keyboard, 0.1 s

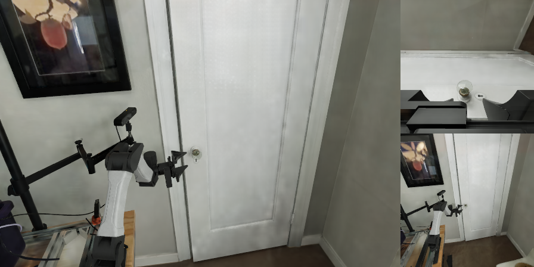R -106 558 958, 96 0 29, 0 100 -1, 74. Camera 667, -2 40 92, 100 5 0

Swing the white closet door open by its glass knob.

> d8 r2 w3
